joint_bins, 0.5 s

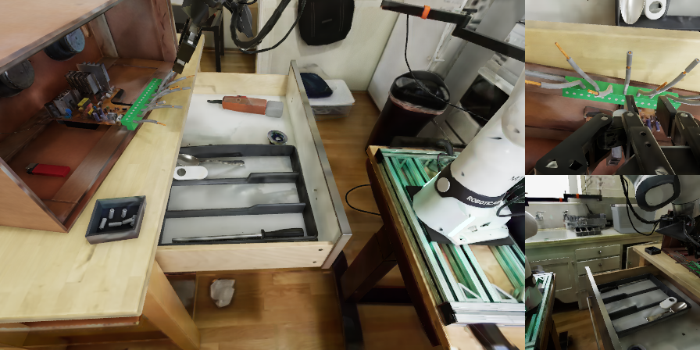R joints -47 15 31 -114 9 153 -34, 679 -195 137, 49 5 -87, -12 99 -1, 27. Camera 494 381 414, -3 -67 -74, -100 -2 6

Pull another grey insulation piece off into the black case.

125 129 128 130 130 124 122 78
